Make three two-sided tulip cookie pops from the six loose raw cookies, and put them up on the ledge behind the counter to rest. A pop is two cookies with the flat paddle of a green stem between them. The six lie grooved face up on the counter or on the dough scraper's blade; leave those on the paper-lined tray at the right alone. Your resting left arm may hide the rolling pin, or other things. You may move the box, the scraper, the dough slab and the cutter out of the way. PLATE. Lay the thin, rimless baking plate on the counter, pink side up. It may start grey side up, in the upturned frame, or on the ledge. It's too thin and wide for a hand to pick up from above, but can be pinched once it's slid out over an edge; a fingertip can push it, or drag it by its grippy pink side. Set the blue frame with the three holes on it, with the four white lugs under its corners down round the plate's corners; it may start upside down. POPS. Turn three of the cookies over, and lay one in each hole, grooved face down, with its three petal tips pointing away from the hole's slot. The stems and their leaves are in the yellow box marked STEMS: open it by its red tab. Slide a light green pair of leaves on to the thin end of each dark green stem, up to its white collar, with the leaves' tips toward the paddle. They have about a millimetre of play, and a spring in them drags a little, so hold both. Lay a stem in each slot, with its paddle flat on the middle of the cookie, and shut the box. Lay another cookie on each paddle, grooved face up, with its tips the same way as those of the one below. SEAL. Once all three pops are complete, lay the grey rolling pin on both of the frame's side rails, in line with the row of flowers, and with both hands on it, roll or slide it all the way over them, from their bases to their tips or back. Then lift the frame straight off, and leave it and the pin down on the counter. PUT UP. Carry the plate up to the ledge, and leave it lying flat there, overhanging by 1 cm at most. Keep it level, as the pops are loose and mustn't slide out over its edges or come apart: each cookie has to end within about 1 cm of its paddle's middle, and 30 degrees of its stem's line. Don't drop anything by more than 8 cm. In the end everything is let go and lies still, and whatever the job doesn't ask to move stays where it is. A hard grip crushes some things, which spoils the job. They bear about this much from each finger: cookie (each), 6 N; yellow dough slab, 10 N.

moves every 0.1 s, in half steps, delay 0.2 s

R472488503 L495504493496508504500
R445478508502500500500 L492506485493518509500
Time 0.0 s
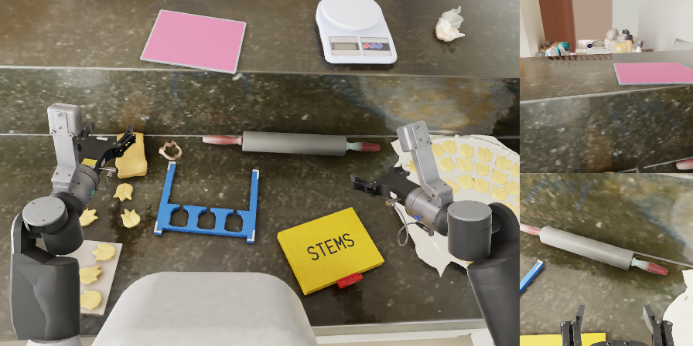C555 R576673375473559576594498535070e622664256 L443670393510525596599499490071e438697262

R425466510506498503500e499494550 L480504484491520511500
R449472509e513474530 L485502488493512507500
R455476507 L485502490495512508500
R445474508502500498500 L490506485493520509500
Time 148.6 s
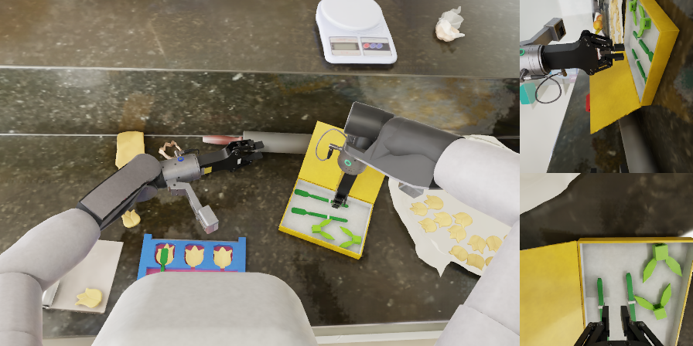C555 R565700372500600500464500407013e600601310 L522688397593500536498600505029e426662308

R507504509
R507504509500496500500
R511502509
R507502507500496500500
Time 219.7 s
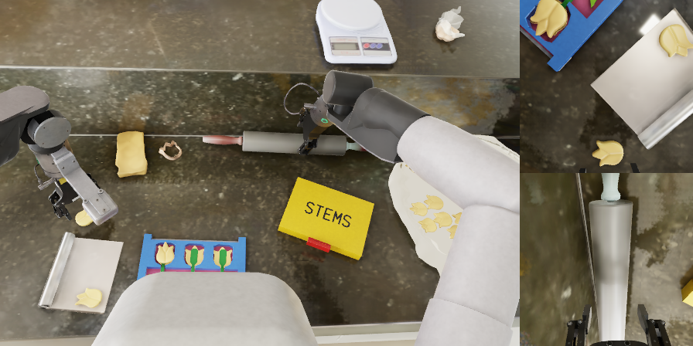C555 R545692411484593534497534406057e588607319 L428701363500600500430500429056e397606293

hold
hold
L505516492498494500500
L511532487498488500500
L514536485500490500500
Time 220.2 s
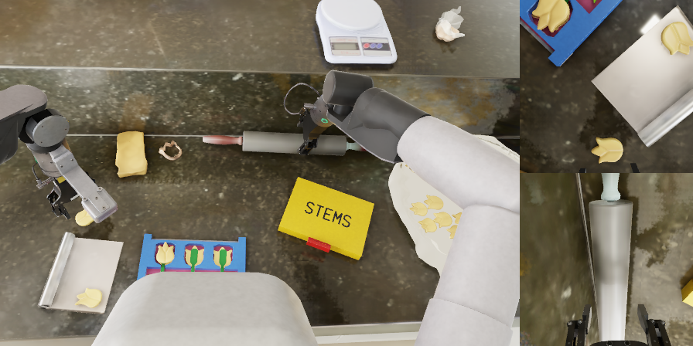C555 R545692411484593534497534406057e588607319 L427701363500600500432500427056e397607293

L511530487500494500500
L505522492
L500518496e494518499
L500508500e494516499
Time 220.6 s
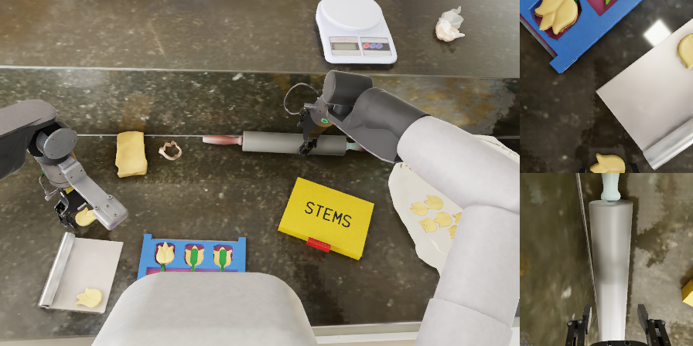C555 R545692411484593534497534406057e588607319 L429707361500600500436500423056e397608294

hold
L502498502500500498484
L500498502500500500484
L500500502500500500489
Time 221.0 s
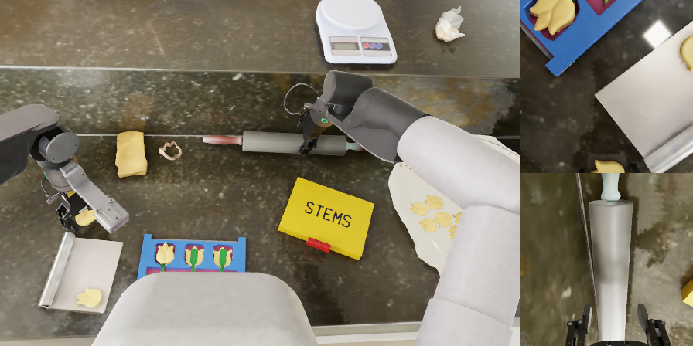C555 R545692411484593534497534406057e588607319 L429709361500600500436500423054e396610294

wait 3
L500496500
L500492500
L504466498500498500500
L510440497
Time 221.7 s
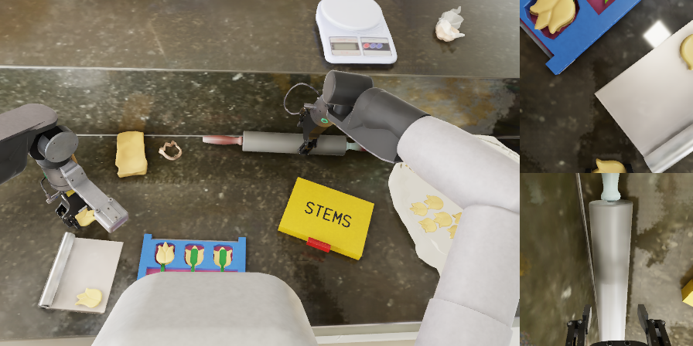C555 R545692411484593534497534406057e588607319 L429709361500600500436500423042e396610294

L535450492502486500500
L558476482502476500500
L555494478500482500500
L556496480500482500500
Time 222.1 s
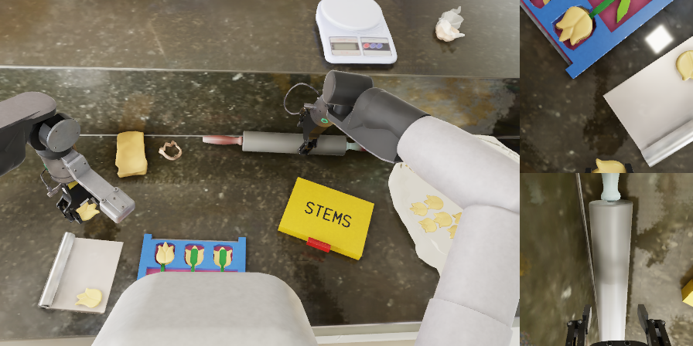C555 R545692411484593534497534406057e588607319 L433701360500600500443500418042e396607293

L565498479500476500500
L569500475500478498500
L567502475500478500500
L567504473500476500500e526486521
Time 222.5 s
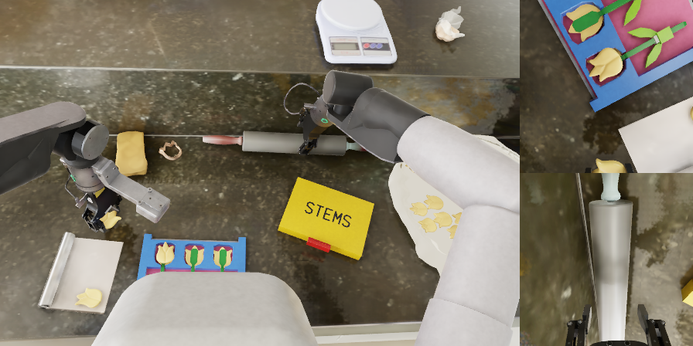C555 R545692411484593534497534406057e588607319 L445700355500600500457500410042e398606295

L569502473500478500500e528486523
L563502475500478502500
L569502475500476500500
L567502475500478500500
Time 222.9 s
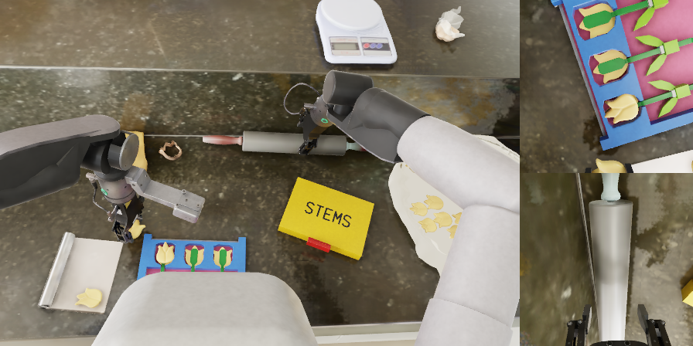C555 R545692411484593534497534406057e588607319 L458701351500600500474500403042e403604299

L567502473500478500500
L569504473500476500500
L563504475498480500500
L540502482498490500500
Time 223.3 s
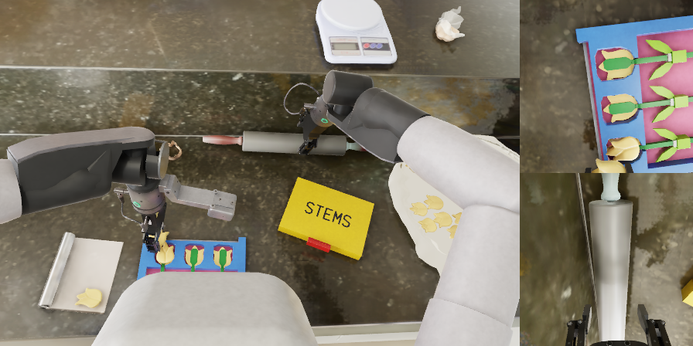C555 R545692411484593534497534406057e588607319 L471701346500600501493501400042e408606304

L534502488500490498500
L534502488500488498500e521500514
L534502484498490500500e525494515
L521500492502492502500
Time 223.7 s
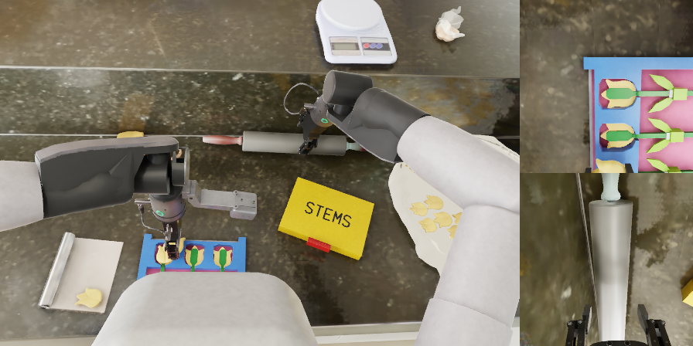C555 R545692411484593534497534406057e588607319 L480701343501600500504500400042e411610308

L519500494500492500500
L517502492e515494508
L517502494500496500500e517484506
L510500499502494502500
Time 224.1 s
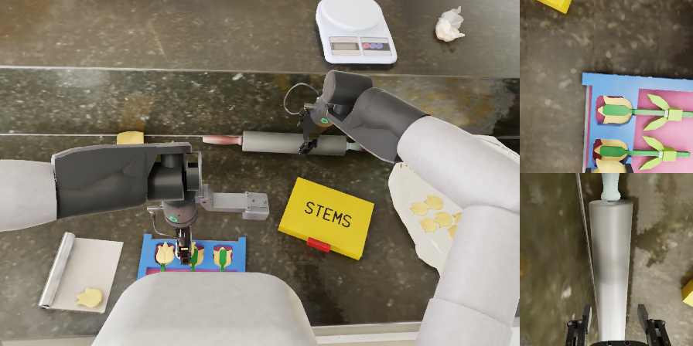C555 R545692411484593534497534406057e588607319 L485702341501600500510500400042e415610310

L511500495500494502500
L513500495
L504500498
Le506486499
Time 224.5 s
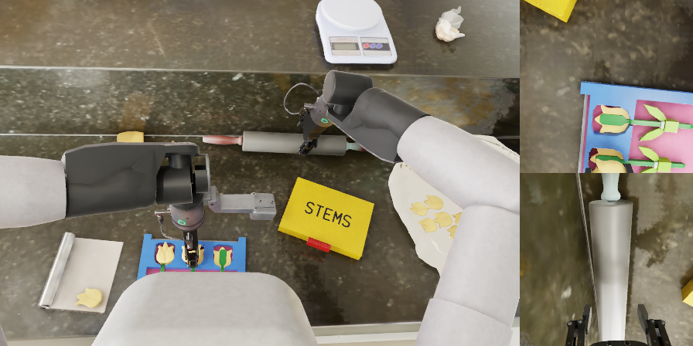C555 R545692411484593534497534406057e588607319 L488702340500600500513500401042e417609311

Le504488498
hold
hold
hold
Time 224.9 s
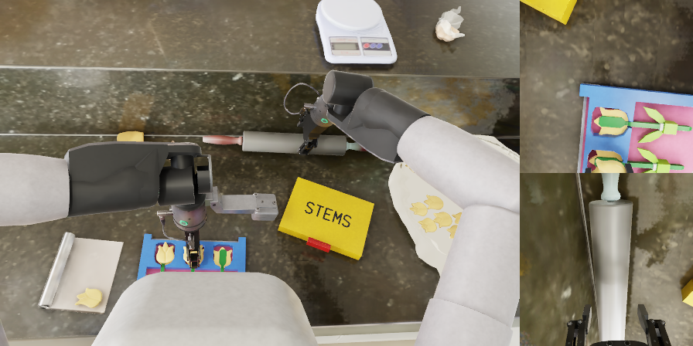C555 R545692411484593534497534406057e588607319 L488702339500600500513500401042e419607311

L500506502
L502512504
L504516504
L504518502e520478502
L502512502e518474500
L495502506
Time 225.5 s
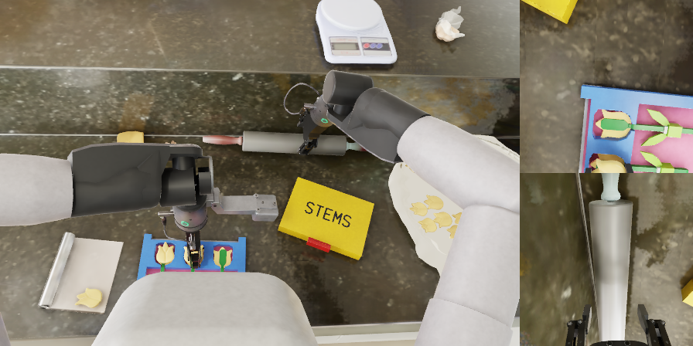C555 R545692411484593534497534406057e588607319 L489704340501600499513499401042e420608312

L498498504502498500507
L500500500500500500507
L500500498500500500505
hold
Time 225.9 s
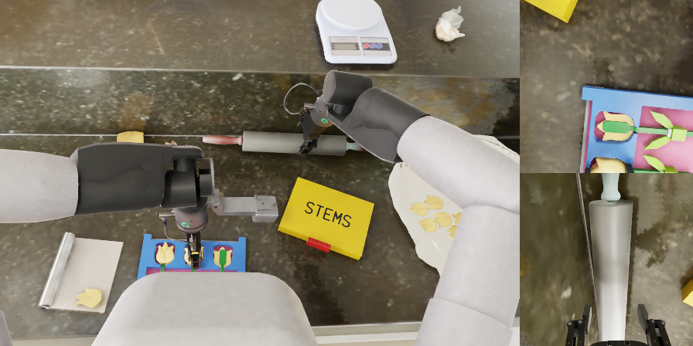C555 R545692411484593534497534406057e588607319 L489705340500600500514500401045e421605312

hold
hold
L500474498
L498450498500504500500
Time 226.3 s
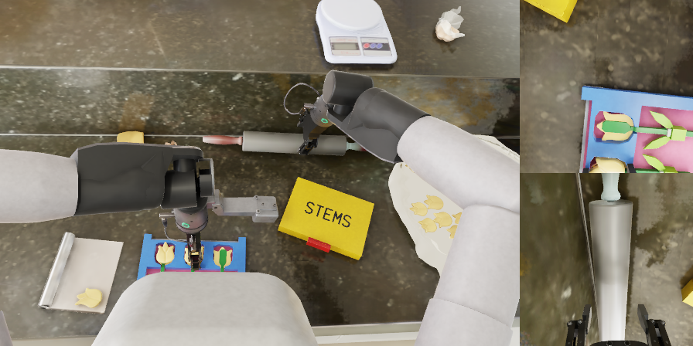C555 R545692411484593534497534406057e588607319 L489705340500600500514500401048e421604311

L486454499500516498510e503430470
L472476497502526498510e500430466
L456494493502532502506
L457498487500536500500
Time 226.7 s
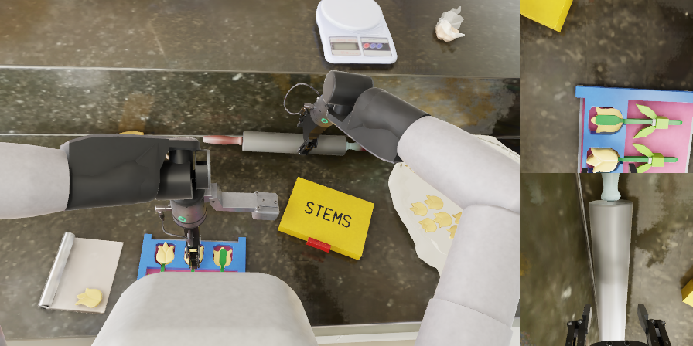C555 R545692411484593534497534406057e588607319 L488698339502600499506499400054e421597308

L457500485500536500500
L458502483500534500500
L460502484498534500500e460506478
L459502486498536500500e454516479
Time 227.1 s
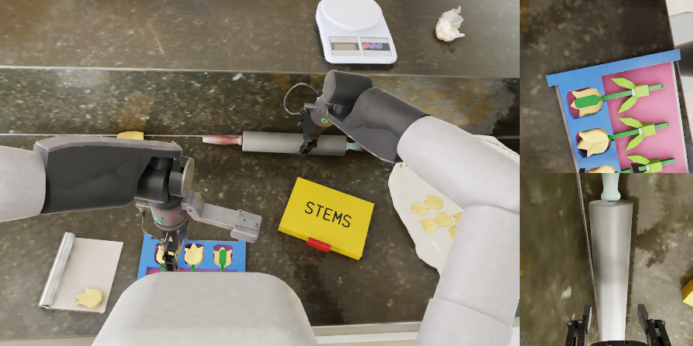C555 R545692411484593534497534406057e588607319 L480698336502600499480499402057e418591303

L464504482498536496500
L462504482498534498500
L460502484498534500500
L461502486498536498500e454526475
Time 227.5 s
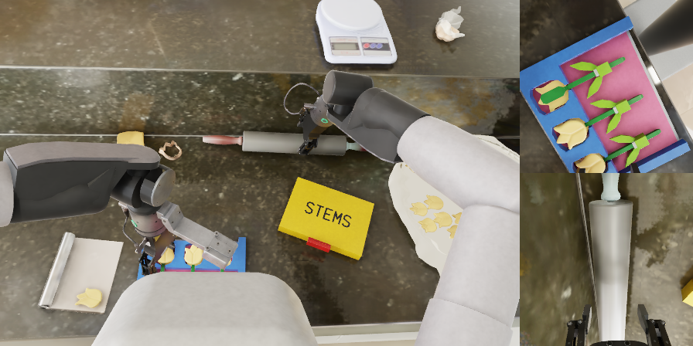C555 R545692411484593534497534406057e588607319 L473699333502600497454499411057e410592298

L462502484498536498500e448534474
L466504480496534496500
L466502482498534498500
L462502484498534500500
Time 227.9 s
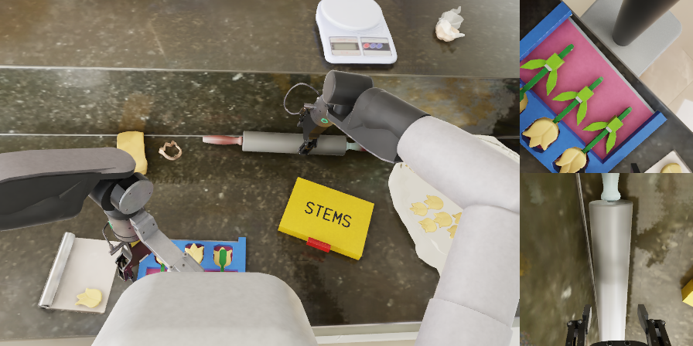C555 R545692411484593534497534406057e588607319 L465699330502600496432498427057e402595293

L462502484498536498500e463528472
L461502486500536498500e459534469
L466504482498534496500
L466502482498534498500
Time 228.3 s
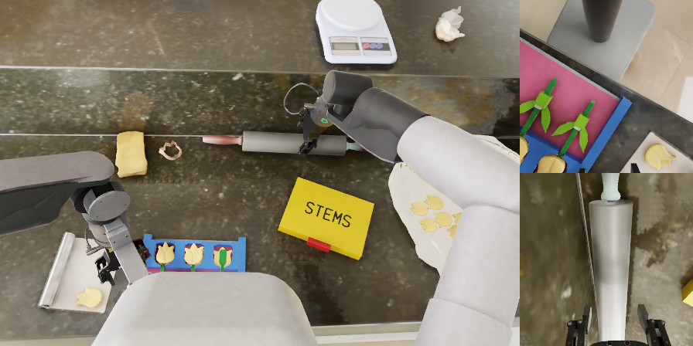C555 R545692411484593534497534406057e588607319 L457699327501600494415498447057e397598288

L463502484498534498500
L463502484498536498500
L465502486498532498500e475530471
L471502489498526498500e476530475
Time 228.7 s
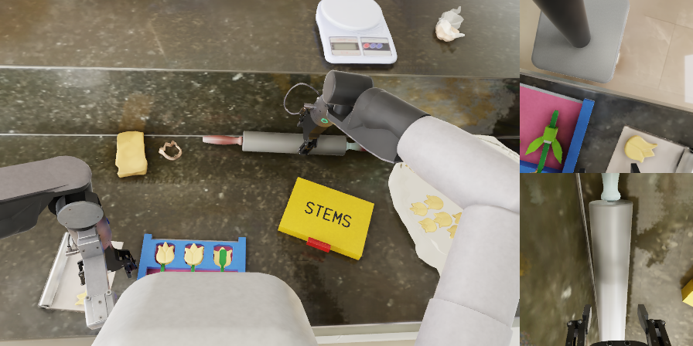C555 R545692411484593534497534406057e588607319 L450700323501600493404499472057e391602282

L481504490500522498500
L488502495500512500500
L490500495500510500500
L488500495500512498500
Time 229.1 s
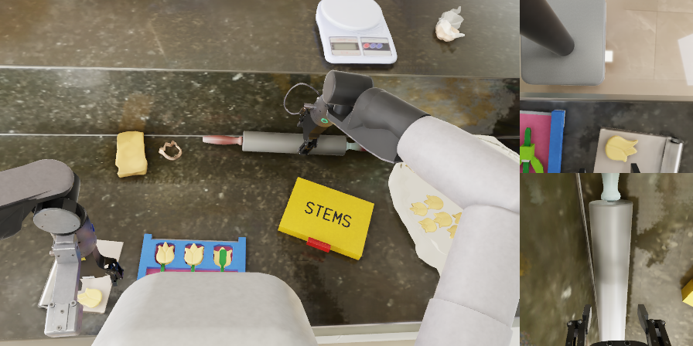C555 R545692411484593534497534406057e588607319 L444700321500600492401499489057e387606278

L487502495500512498500
L487502495498512500500
L487500495498512500500
L488500497500510500500
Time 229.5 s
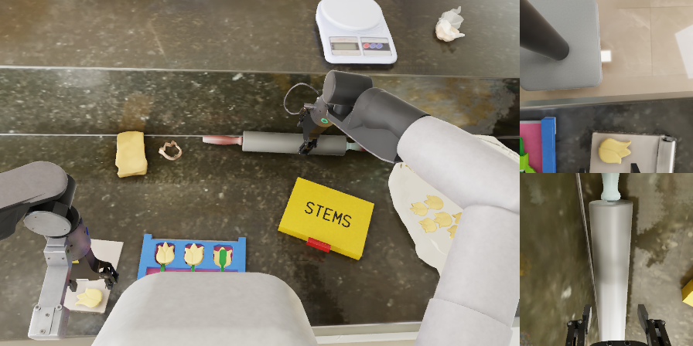C555 R545692411484593534497534406057e588607319 L442701320500600491400500498057e386607276

L494500499
hold
hold
hold
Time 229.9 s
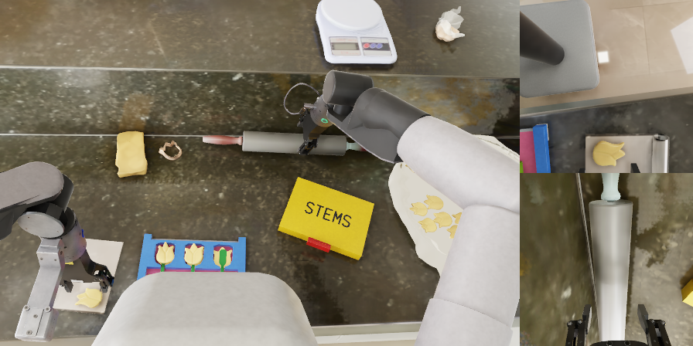C555 R545692411484593534497534406057e588607319 L440701319499600491400500504057e385608275

L500506498
L498512496
L499514492
L499514492
L501514492500502500500
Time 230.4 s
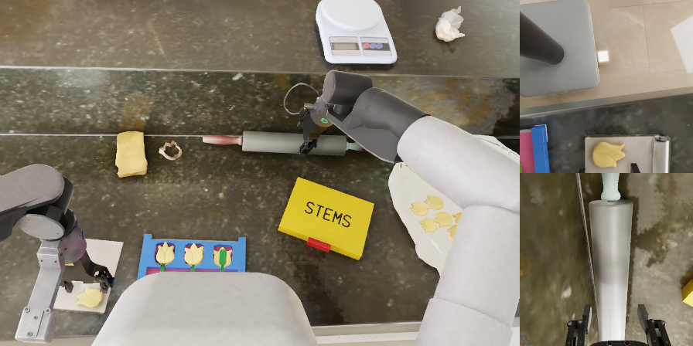C555 R545692411484593534497534406057e588607319 L440702319499600491400500504057e385608275

L499514492
L499514492e494518495
L499514492498502498500e494520495
L501512494
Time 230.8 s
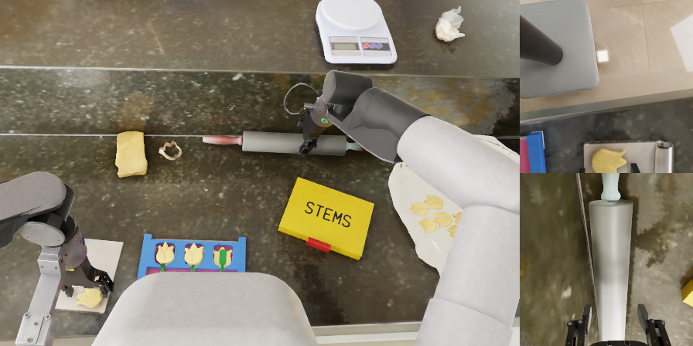C555 R545692411484593534497534406057e588607319 L440704318499600492400500505057e385610274

L500514496
L500514500
L500512500
L500508500
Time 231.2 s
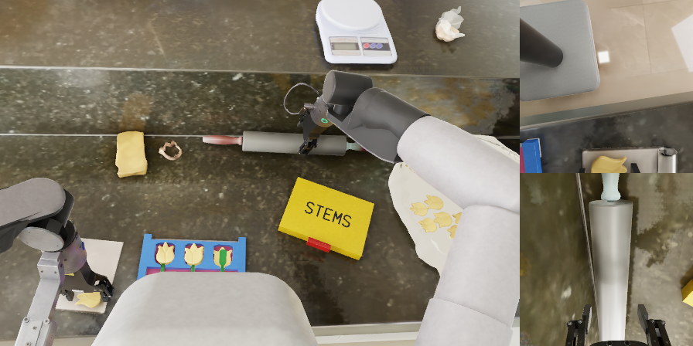C555 R545692411484593534497534406057e588607319 L440707317500600491400501506057e384612274

L502508500
L502508502
L500508502
L500500500
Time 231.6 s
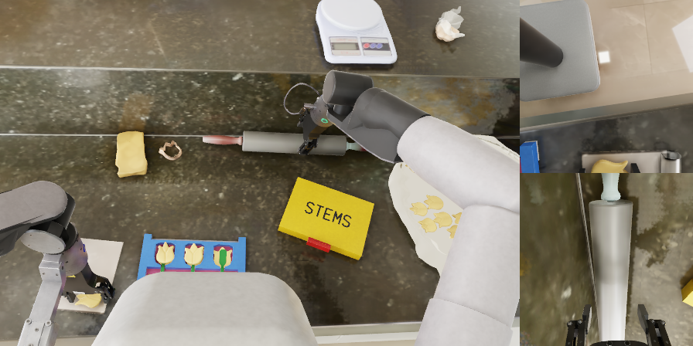C555 R545692411484593534497534406057e588607319 L440708317500600491400501506057e384613274

L500500500
L500498500
hold
hold
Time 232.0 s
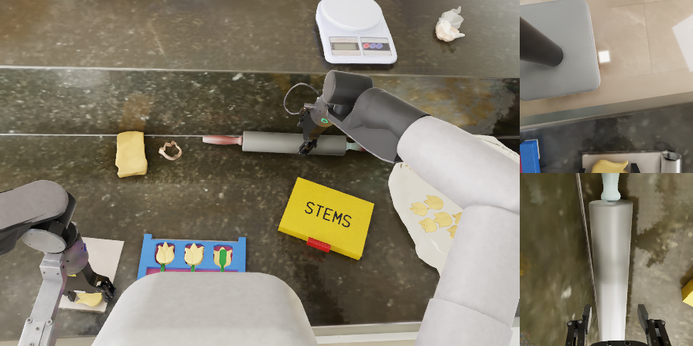C555 R545692411484593534497534406057e588607319 L440708317500600491400501506057e384613275

hold
hold
L500500500500500500483
L500500500502500500483
L500500500502500500488
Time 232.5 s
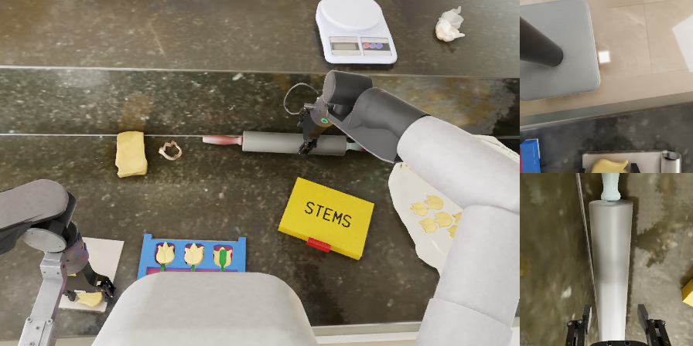C555 R545692411484593534497534406057e588607319 L440708317500600491400501506055e384613275

hold
hold
hold
hold
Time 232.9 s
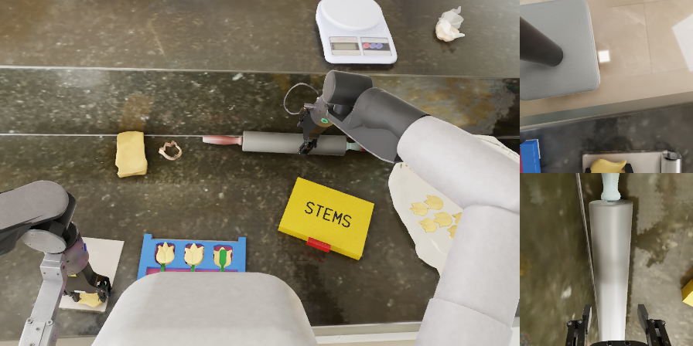C555 R545692411484593534497534406057e588607319 L440708317500600492400501506042e384613275

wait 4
L500498500
L500494500
L504466500498502500500
L506442501498504500500
L526454517502518500500
L546476523504530500500
L558494522502538500500
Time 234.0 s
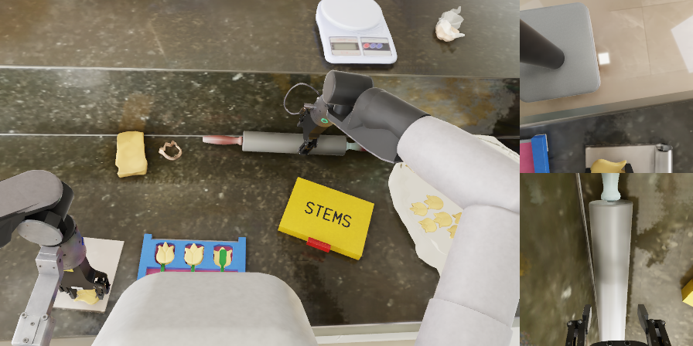C555 R545692411484593534497534406057e588607319 L441702317500600491400501508042e385610275

L562500523500540500500
L564504523498540500500
L564504523500540500500
L564504521500538500500e559486565
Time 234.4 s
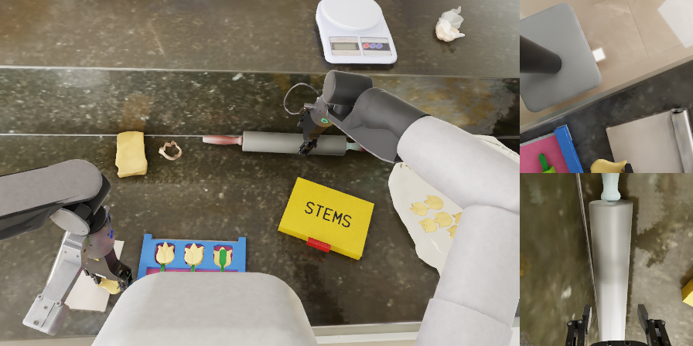C555 R545692411484593534497534406057e588607319 L452700322498600492406501534042e392606286

L566504521498538500500e562488563
L564502523500540502500
L566504523500540502500
L568504519500540500500
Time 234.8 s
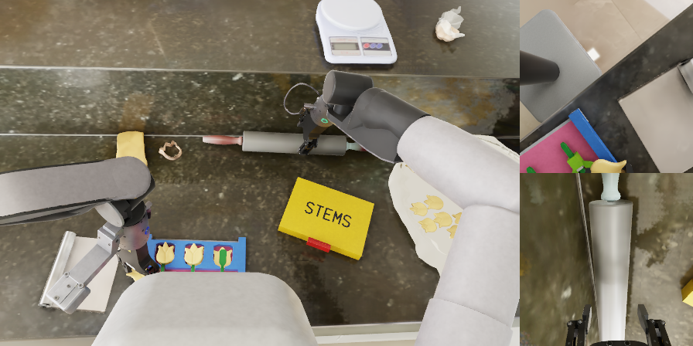C555 R545692411484593534497534406057e588607319 L465700327496600493418500558042e403604299

L568504519498540500500
L568504519498538500500
L562502523500538502500
L560500525502538502500
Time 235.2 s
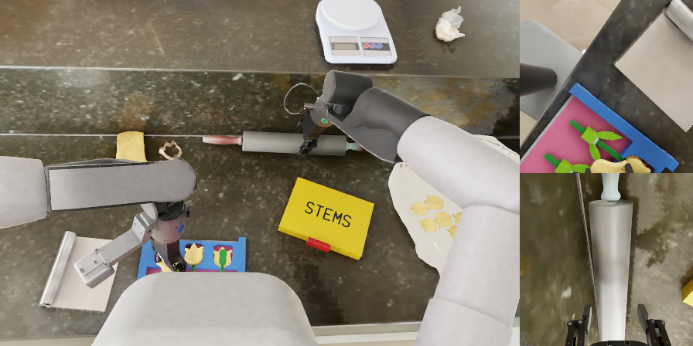C555 R545692411484593534497534406057e588607319 L478701331494600495438501579042e415605308

L560502525502538502500
L556502520500536502500e577482514
L546502517500530502500e565488511
L538502516500524502500
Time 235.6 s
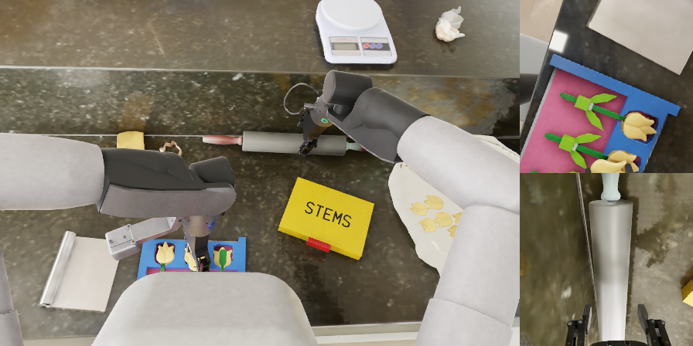C555 R545692411484593534497534406057e588607319 L491701336493600497462500593042e432598313

L523502509500512500500
L522502504500510500500e539478494
L522502504500512500500e549466489
L515498510502512502500
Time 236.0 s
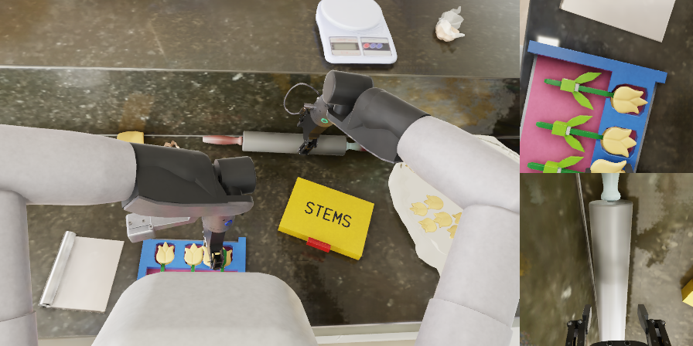C555 R545692411484593534497534406057e588607319 L497702338493600498476500597042e441597314

L511500509502510502500
L513500507500508502500
L515502506500508500500e528492497
L515502506500508500500e525492497
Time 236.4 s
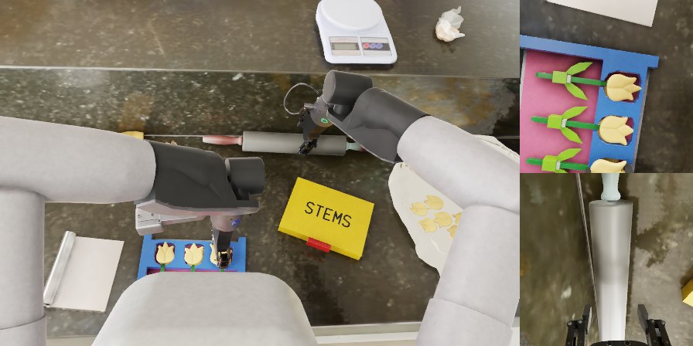C555 R545692411484593534497534406057e588607319 L501702340492600499483500599042e448593313

L510500505500508502500
L506500503
hold
hold
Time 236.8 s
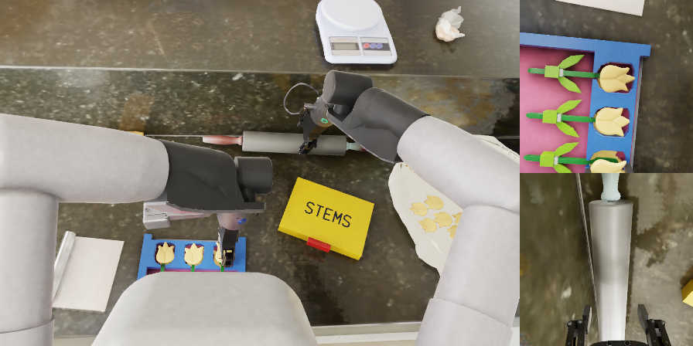C555 R545692411484593534497534406057e588607319 L503702340492600499489500599042e452592313

hold
R500508504500498500500 L498506500
R499516508 L498512502500498500500
R497520508500496500500 L496516500
R497520508 L496516500
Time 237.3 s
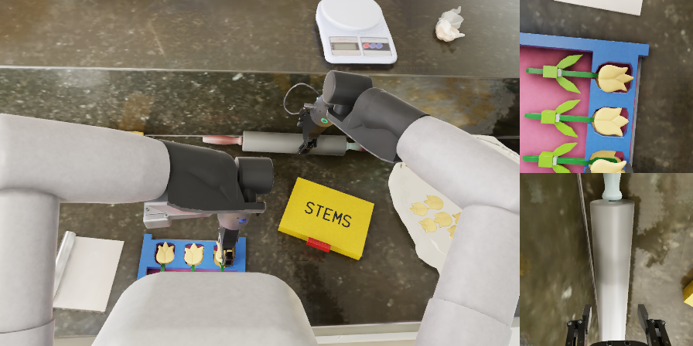C555 R545692411483593534498534406057e587607319 L503702341492600499489500599042e452592313

R497520508 L498510500
R497522508500498500500 L498506498
R497524510 L500502500500498500508
R497524510 L500502498500498500508
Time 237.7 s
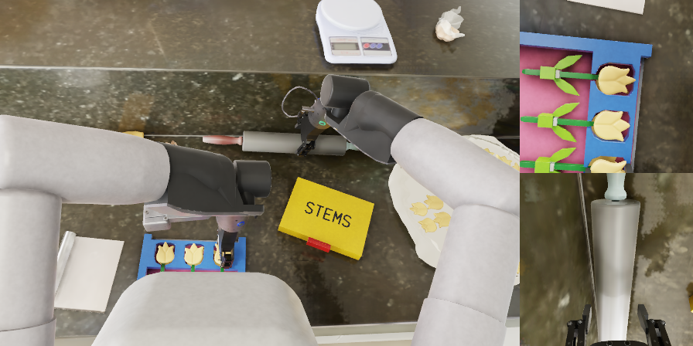C555 R545696413483593533499534406057e586610321 L503705341491600499489500599042e452594314

R495524508 L500500498500498500506
R493524507
R493524509
R493526509
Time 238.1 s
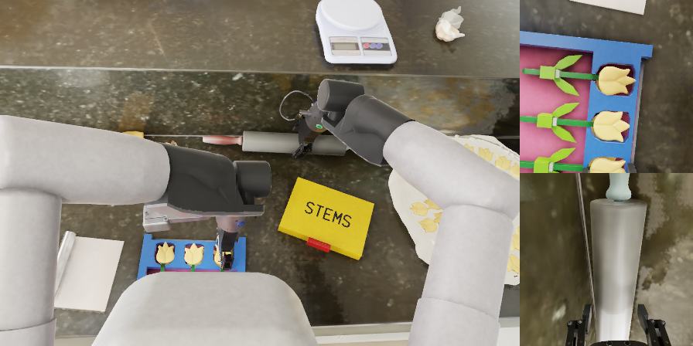C555 R544701414483593533500534406057e584613322 L502705341491600500488499599049e452594314

R495516506 L496474500
R498506500 L494448499500496500500
R500498500502498500460 L470446499504484498500
R500498500502498500460 L449462490506472497500
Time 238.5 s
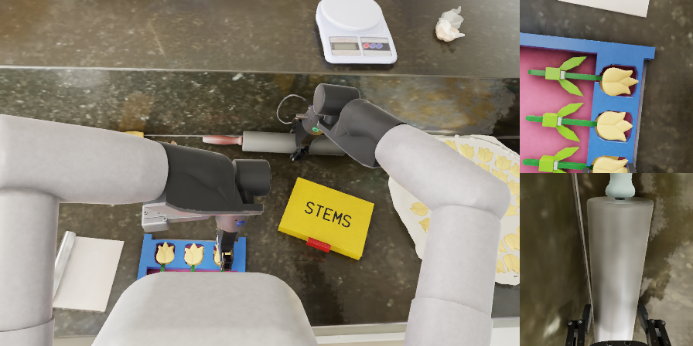C555 R543705416483593533500534406057e582616323 L502702340491600498487500599049e450592313

R500498500500500500460 L431474485504466496500
R500498502500500500460 L431478485505466494500e444454458
R500498502500500500460 L450486493504478496500e476456463
L444484496506478501500
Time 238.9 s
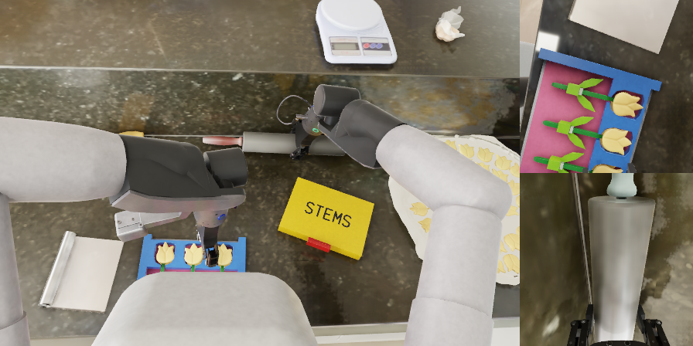C555 R543705416483593533501534406050e582616323 L493695338495600500467499595049e439587308

L437484489506470499500
L450488493504478498500
L451486491504478498500
L441484488504468496500
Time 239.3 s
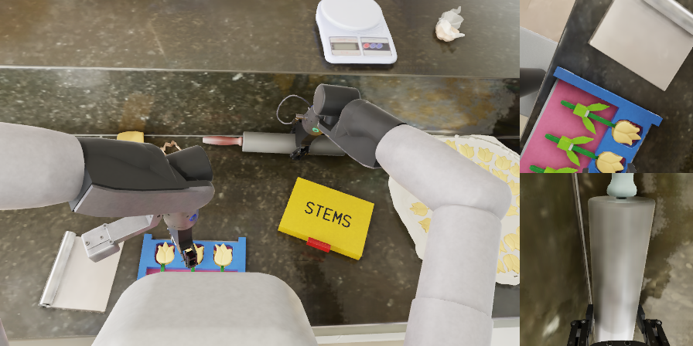C555 R543705416483593533501534406050e582616323 L482692336496600502451496587049e432580301

L449486492504476498500e447496468
R500490496498500500490 L449486492504478498500e439504467
R501478490494500499490 L443486484505470494500
R501478494 L455488489504476496500
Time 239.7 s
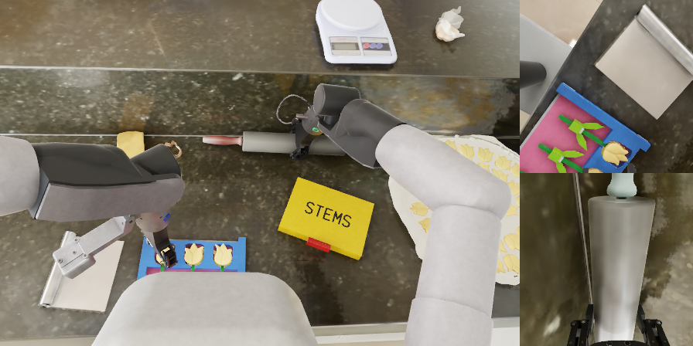C555 R543704415483593533501534406050e582615323 L472690334497600504437495577049e423577294

R500476498498500500490 L453486491504476496500e440512461
R501474492494500501490 L441484488504470496500e423522449
R500478496 L457488487502478496500
R500478498498502500490 L459488490504480496500
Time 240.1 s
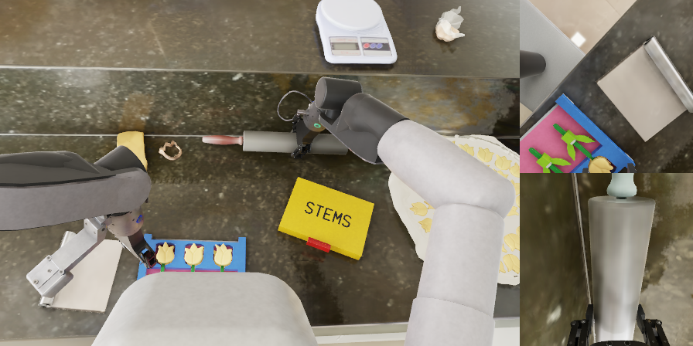C555 R543701413483594529501530405050e582614323 L462687331498600506423495564049e413578286

R499480494 L453488489504476496500e445524452
R499478494496500500490 L451486491504474496500e435540453
R501486494 L477492493502486496500
R500488500 L482492496502490498500
